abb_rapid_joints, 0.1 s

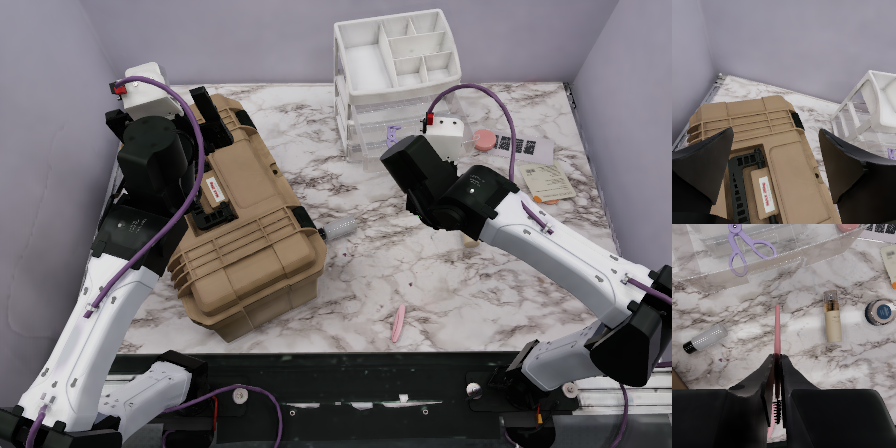R joints 47 82 80 -52 40 38, 301 -123 227, 76 -12 -64, -11 -99 5, 5. L joints -19 59 68 -15 -28 -13, 343 264 384, 98 16 -8, 17 -97 18, 87. Camera -165 41 952, 49 -1 -87, -2 -100 0
T_ROB_R: MoveAbsJ [46.5,82.3,79.8,-51.5,39.6,37.8], vmax, fine, tool0;
T_ROB_R: g_MoveTo 5.0;
T_ROB_L: MoveAbsJ [-19.0,58.8,68.5,-14.8,-27.8,-13.5], vmax, fine, tool0;
T_ROB_L: g_MoveTo 87.0;

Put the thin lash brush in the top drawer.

T_ROB_R: MoveAbsJ [35.2,86.0,92.1,-51.1,21.6,17.1], vmax, fine, tool0;
T_ROB_R: g_MoveTo 0.0;
